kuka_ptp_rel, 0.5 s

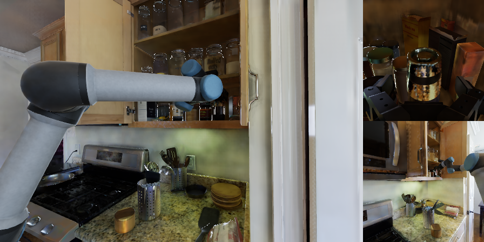R joints -221 -66 63 -155 -62 -11, 770 -348 624, 92 -19 -34, -20 -98 0, 85. Camera -29 -500 518, 91 42 0, 42 -91 -1

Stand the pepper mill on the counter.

PTP_REL {A1 0.48, A2 1.74, A3 -1.96, A4 0.13, A5 -0.45, A6 0.21}
